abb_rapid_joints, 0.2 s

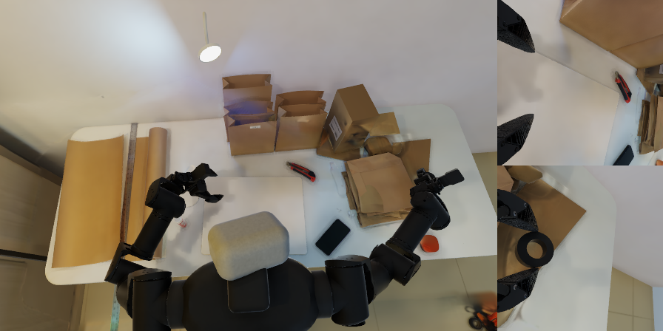R joints -16 -38 -36 -58 -52 39 -25, 417 -804 100, 42 -57 -70, -89 -40 -21, 59. L joints -16 34 -25 -108 -8 42 -64, 444 102 114, 17 -64 -74, -97 -26 0, 92. Camera 19 -11 1317, 39 -1 -92, -6 -100 -2
T_ROB_R: MoveAbsJ [-16.5,-38.1,-35.9,-57.7,-51.9,39.5,-25.2], vmax, fine, tool0;
T_ROB_R: g_MoveTo 58.7;
T_ROB_L: MoveAbsJ [-15.5,33.9,-24.8,-108.1,-7.9,42.4,-64.3], vmax, fine, tool0;
T_ROB_L: g_MoveTo 92.4;

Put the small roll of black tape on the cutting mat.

T_ROB_R: MoveAbsJ [-14.4,-38.0,-31.6,-63.5,-51.6,39.6,-23.4], vmax, fine, tool0;
T_ROB_R: g_MoveTo 17.9;
